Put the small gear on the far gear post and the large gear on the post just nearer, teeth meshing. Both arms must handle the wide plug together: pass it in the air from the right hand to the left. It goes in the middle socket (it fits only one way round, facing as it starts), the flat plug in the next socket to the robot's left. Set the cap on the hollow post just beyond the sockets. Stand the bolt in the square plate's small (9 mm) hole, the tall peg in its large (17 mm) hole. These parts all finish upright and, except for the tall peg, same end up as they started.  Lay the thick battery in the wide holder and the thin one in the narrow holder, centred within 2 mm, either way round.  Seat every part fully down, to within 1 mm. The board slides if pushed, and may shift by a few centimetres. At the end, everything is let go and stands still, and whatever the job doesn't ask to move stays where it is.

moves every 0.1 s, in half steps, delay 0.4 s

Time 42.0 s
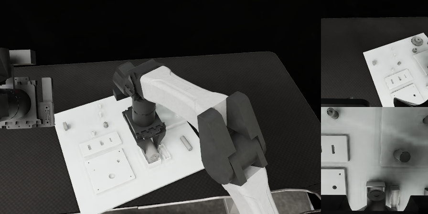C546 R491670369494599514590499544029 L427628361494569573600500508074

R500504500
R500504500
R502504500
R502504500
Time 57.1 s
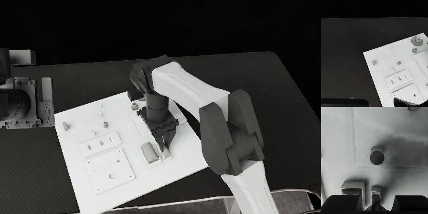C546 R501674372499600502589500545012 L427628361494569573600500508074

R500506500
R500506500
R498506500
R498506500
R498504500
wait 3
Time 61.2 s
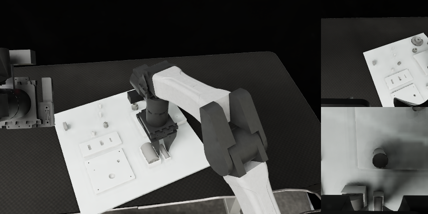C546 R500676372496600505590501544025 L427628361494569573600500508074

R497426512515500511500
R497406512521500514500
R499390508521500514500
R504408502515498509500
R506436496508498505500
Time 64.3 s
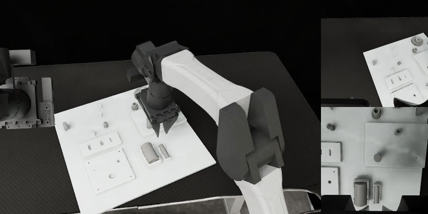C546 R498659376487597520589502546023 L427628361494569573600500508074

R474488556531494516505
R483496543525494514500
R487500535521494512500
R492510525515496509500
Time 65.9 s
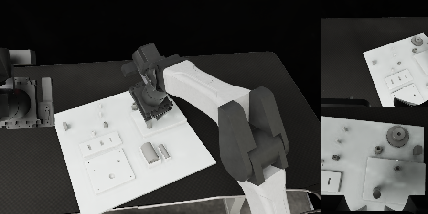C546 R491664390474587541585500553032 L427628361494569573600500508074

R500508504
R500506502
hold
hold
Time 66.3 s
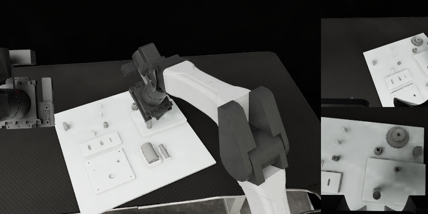C546 R491664391474587542585500553032 L427628361494569573600500508074

hold
hold
hold
hold
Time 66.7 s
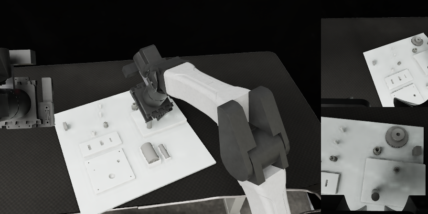C546 R492665391474587543585500553032 L427628361494569573600500508074

R491508511
R486514521500502502500
R484516525
R482526529
R484536525500502502500
R486542521
R489536517
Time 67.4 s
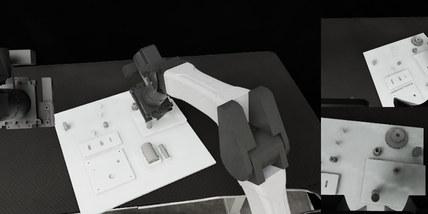C546 R491665392473586543585500553032 L427628361494569573600500508074

R493538512
R495540508494502498500
R498546504494502498500
R500552500490502495500
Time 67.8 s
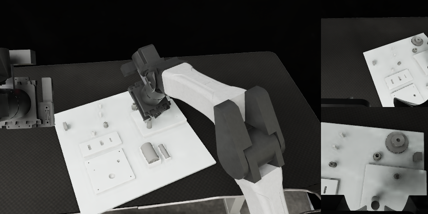C546 R490666395472585545585500553032 L427628361494569573600500508074

R500550500492502497500
R500548498492502497500
R500544498492502497500
R500542498492502497500
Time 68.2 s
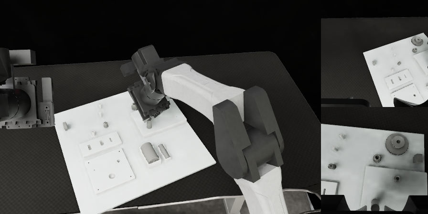C546 R489667395472584546585500553032 L427628361494569573600500508074

R500540498492502497500
R500540498492502497500
R502538496492500495500
R500526496494500498500
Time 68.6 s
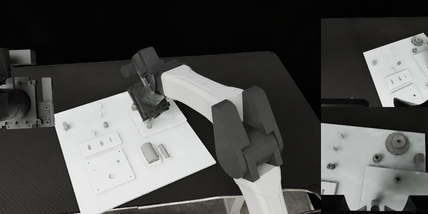C546 R489668396472585546585500553032 L427628361494569573600500508074

R500508498
R500496500
R500492500
R500492500
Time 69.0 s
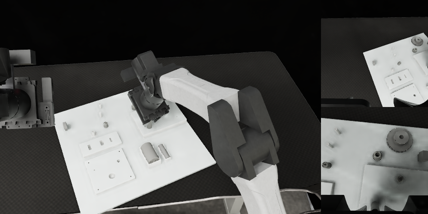C546 R489673395473586543585500553032 L427628361494569573600500508074

R500494500
R500494500
R500494500
R500494500
R500494500
R500494500
R500496500500500500474
R500498500500500500474
R500498500500500500487
R502498502500502500493
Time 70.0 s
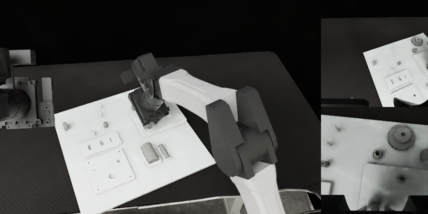C546 R489674395474587542585500553032 L427628361494569573600500508074

R502498502500502498493
R502498502500502498493
hold
hold
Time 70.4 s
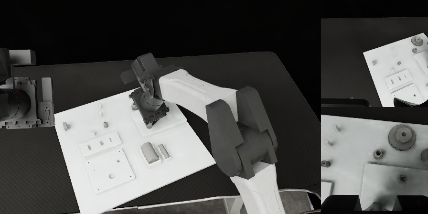C546 R489674395473587542585501553013 L427628361494569573600500508074

R500480502504502502490
R500460504508500505490
R498434504512500507490
R498406506517500511490
R500386498519500511490
R503376490519498510490
R489404463512492505490
R475442434502484496490
R474476426495482492490
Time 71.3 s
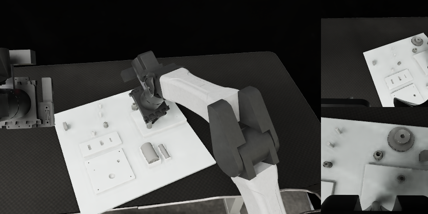C546 R489670395472586544585501553013 L427628361494569573600500508074

R465500407489478487490
R465508401485476485490
R472504400485476485490
R472498400487476485490
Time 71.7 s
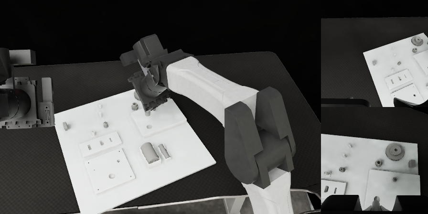C546 R487656393467581549584501554013 L427628361494569573600500508074

R472494400489476485490
R472492400489476487490
R467490401491474487490
R465488405493474489490
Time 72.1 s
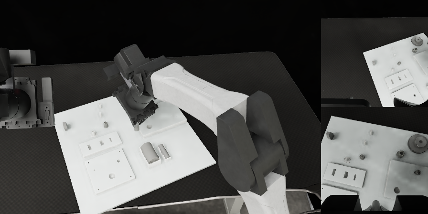C546 R480659381467586539578501563013 L427628361494569573600500508074

R467486413495476492490
R461486433498478496490
R456488448502482500490
R466486471504488502490
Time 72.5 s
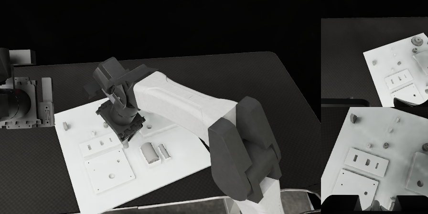C546 R473660367469590530570501571013 L427628361494569573600500508074

R475500484504492504490
R485516491504494502490
R488528493504496502490
R489536491
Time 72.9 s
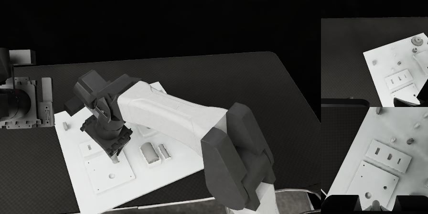C546 R467660356468592524563501578013 L427628361494569573600500508074

R489534491
R487524491
R486520493504496502490
R491520491
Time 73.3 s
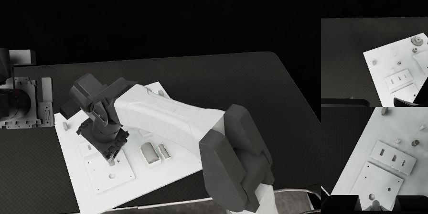C546 R466662355468592524562501579013 L427628361494569573600500508074

R493520489502496500490
R495526488
R493522487
R493518489
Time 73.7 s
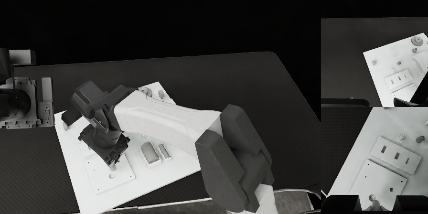C546 R466666354468592523562501579013 L427628361494569573600500508074

R491512491
R490508493
R490506493
R490506493
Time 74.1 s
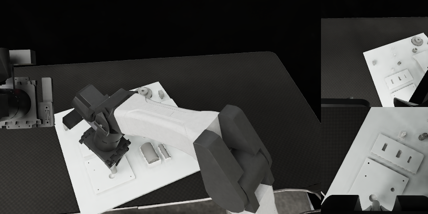C546 R466668354469592523561501579013 L427628361494569573600500508074

R492504493
R494500498
R498496504
R500494504
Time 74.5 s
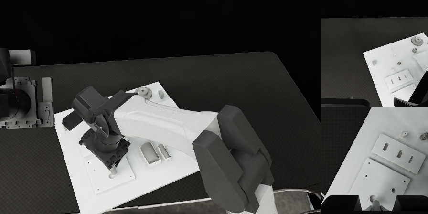C546 R466669353469592523561501579013 L427628361494569573600500508074

R502494504
R504496502
R504496502
R504496502
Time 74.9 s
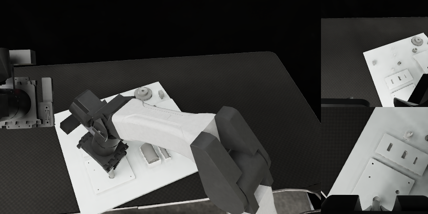C546 R465670352468592523560501580013 L427628361494569573600500508074

R504494502
R502494502
R502496502
R502500500
R502504500
R500508500500498498490
R498510502
R498512502
R498514504
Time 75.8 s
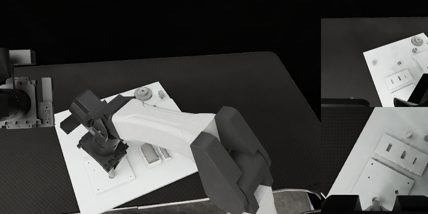C546 R465670352468592523560501580013 L427628361494569573600500508074

R498518502
R498518502
R500516502
R500514502
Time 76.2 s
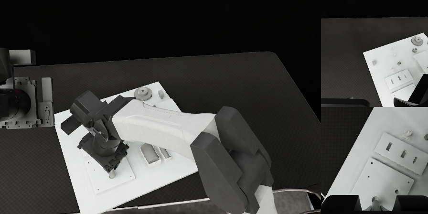C546 R465670352468592523560500580013 L427628361494569573600500508074

R498512502
R498512502
R498512502
R500512502
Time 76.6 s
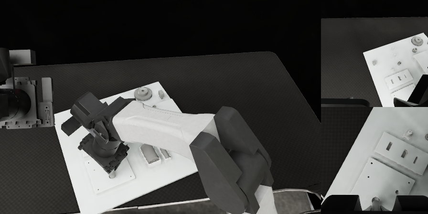C546 R465671352468592524560500580013 L427628361494569573600500508074

R500512502
R502512500
R500512500
R500514500
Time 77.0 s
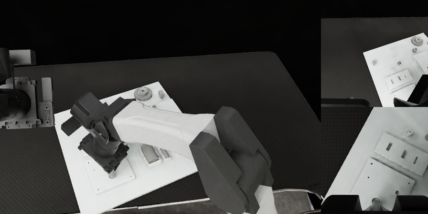C546 R465671353468592524560500580013 L427628361494569573600500508074

R498514500
R496514502
R496514504
R494514504
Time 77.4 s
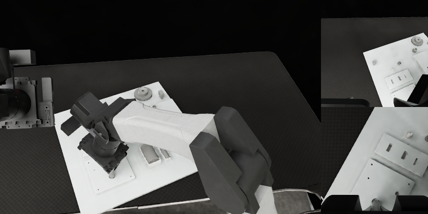C546 R465671353468592524560500580013 L427628361494569573600500508074

R494510504
R496508504
R496506504
R496506504
R496506504
R496506504
R496506502
R496506502
hold
R500496502
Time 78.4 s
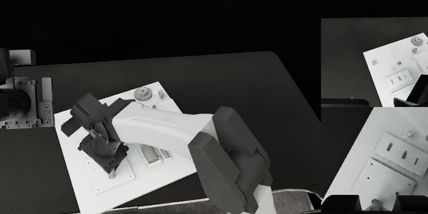C546 R465672353468592524560500580013 L427628361494569573600500508074

R500494502
R500496502
R498496500
R498496500
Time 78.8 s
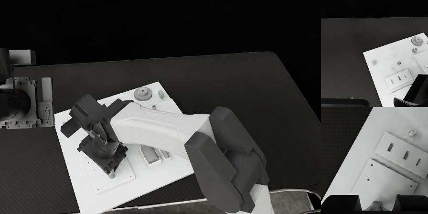C546 R464673353469592523560500580013 L427628361494569573600500508074

R498496500
R500496502
R500496502
R500496502502500502490
R500498500504500504490
R500498500504500506490
R500500500505500508490
R500500500505500508490
R500502498505500510490
R500502498505500510490
R500502498507498511490
R498502498505498510490
R500502498505498510490
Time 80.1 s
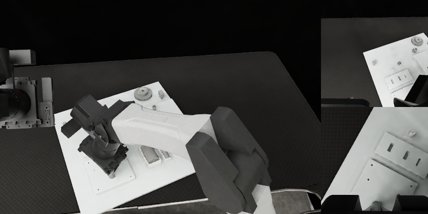C546 R465674353468592524560500580013 L427628361494569573600500508074

R500502498505498510490
R498502496505498512490
R498502496503498510490
R498502496503498508490
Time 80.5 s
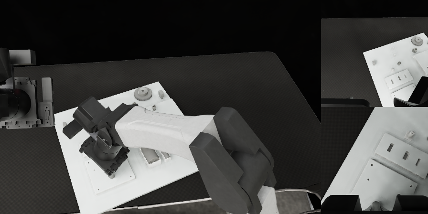C546 R465674353465590526560500580013 L427628361494569573600500508074

R498502496502498506490
R498502496502498506490
R498502496
R498502496
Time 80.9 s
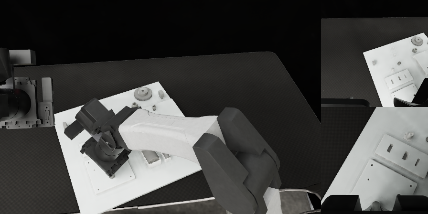C546 R465674353463589527559500580013 L427628361494569573600500508074

hold
hold
R498498498498500500520
R498496498498500500520
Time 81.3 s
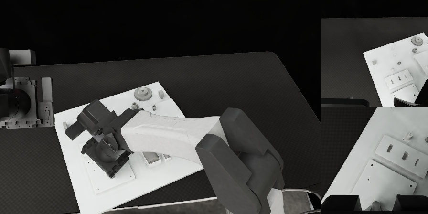C546 R465674353461588529559500580013 L427628361494569573600500508074

R498496498498500500518
R502498496
R504482494500500500500
R502466494502500504500
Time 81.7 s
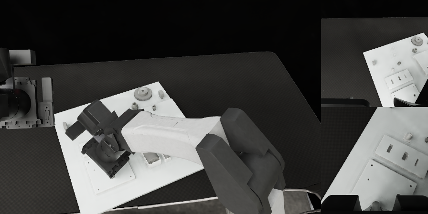C546 R464674353460587529559500580024 L427628361494569573600500508074

R502440496505500508500
R500414498509500515500
R498394500513498519500
R496386500514498521500
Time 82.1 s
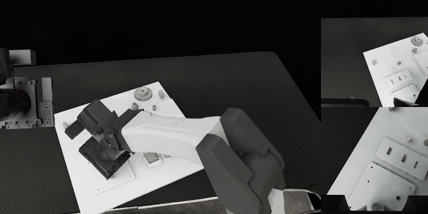C546 R464673353460586530559500580031 L427628361494569573600500508074

R514412523511506515500
R533440547507512509500
R549468568502518504500
R556476581502522502500
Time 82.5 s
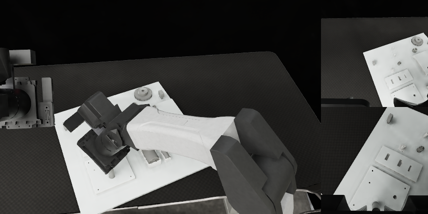C546 R463664354454582534559500581031 L427628361494569573600500508074

R547478574502520502500
R539480571502518502500
R535484573500518500500
R535494571498518498500
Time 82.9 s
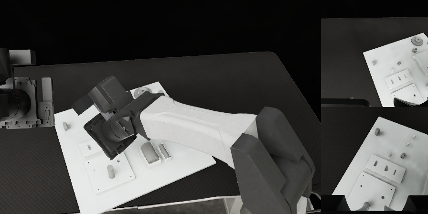C546 R468658361453578540564500577031 L427628361494569573600500508074

R543506571496520498500
R549514568494520496500
R547512564492520495500
R545508568494520496500
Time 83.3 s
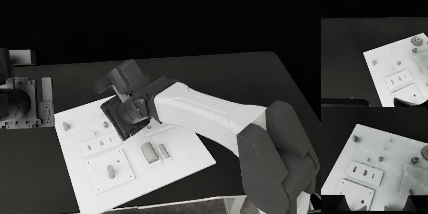C546 R475654373455576547572500569031 L427628361494569573600500508074

R547506568494522496500
R548508560492520495500
R545510564494520498500
R541512567496520498500
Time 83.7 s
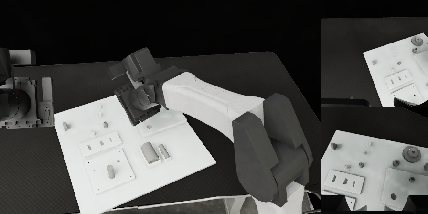C546 R482655386460575552579500561031 L427628361494569573600500508074

R535512567498518500500
R526510552498516500500
R524526532494512498500
R519534517492510497500
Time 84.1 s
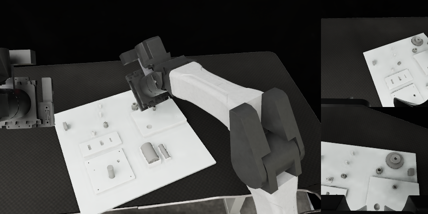C546 R487654398463573557584500554031 L427628361494569573600500508074

R517540513492510497500
R517540513492510497500
R517538513492510497500
R517538509492508497500
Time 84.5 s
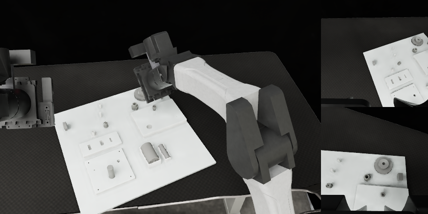C546 R491656406466573560587500550031 L427628361494569573600500508074

R515538507492508497500
R515536507492508497500
R516538505492508497500
R516542503490508495500
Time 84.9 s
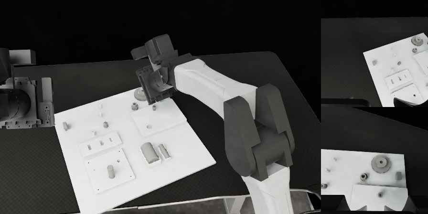C546 R493660407467574559587500549031 L427628361494569573600500508074

R514540501490508495500
R512536499490508495500
R512530497490506497500
R512526499492506497500
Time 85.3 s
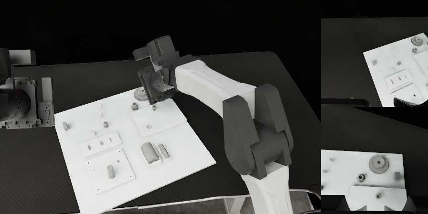C546 R493661409468574560588500548031 L427628361494569573600500508074

R512524499492508497500
R512524499492506497500
R510522497492506497500
R508516497494506498500
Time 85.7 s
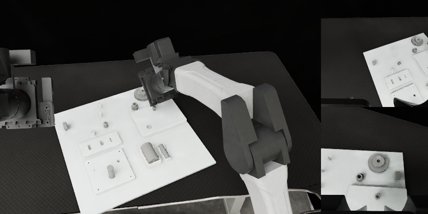C546 R494663409468574559588500548031 L427628361494569573600500508074

R504504496496504498500
R504498496
R502496496
R502494498
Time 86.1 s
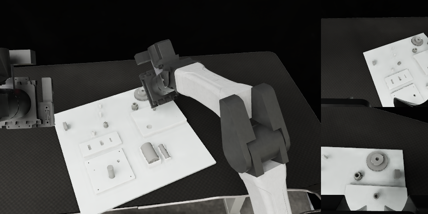C546 R494666409469576558588500547031 L427628361494569573600500508074

R500494500
R498492502
R498494502
hold
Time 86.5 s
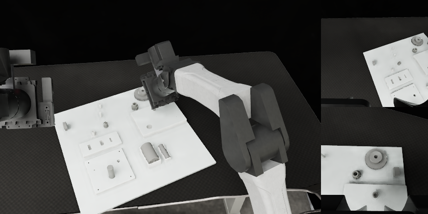C546 R495667408471577557589500545031 L427628361494569573600500508074

hold
hold
R489508511
R482516523500498502500
